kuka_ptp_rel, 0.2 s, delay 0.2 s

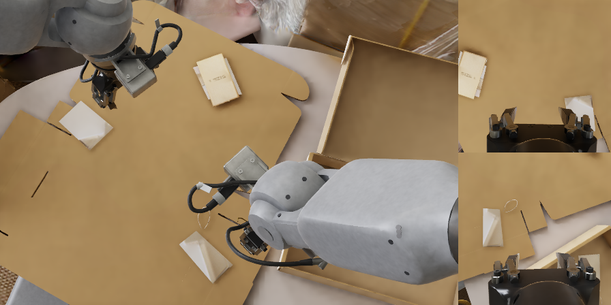R joints 34 54 -122 110 88 -28 14, 315 -189 104, 4 5 -100, 90 -43 2, 60. L joints -6 -62 75 -80 3 25 56, 452 102 77, 2 -1 -100, -86 50 -2, 69. Camera 147 -187 1118, 25 9 -96, 35 -94 0

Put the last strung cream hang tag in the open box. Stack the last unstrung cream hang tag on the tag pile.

R: PTP_REL {A1 -0.77, A2 3.47, A3 -0.39, A4 0.35, A5 3.41, A6 1.39, A7 2.65}
R: GRIP(61.5)
L: PTP_REL {A1 0.47, A2 2.24, A3 0.02, A4 -2.18, A5 -0.12, A6 1.34, A7 -0.81}
L: GRIP(69.5)
